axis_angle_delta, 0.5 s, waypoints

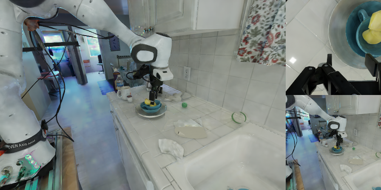R 590 -76 133, 0 24 -97, 79 60 14, 60. Camera 217 -603 439, 46 80 -39, 85 -52 -7

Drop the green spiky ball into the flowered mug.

position: 3.5 -3.9 -5.0; rotation: -0.39 -0.43 0.82 17.7; gripper: 6.0
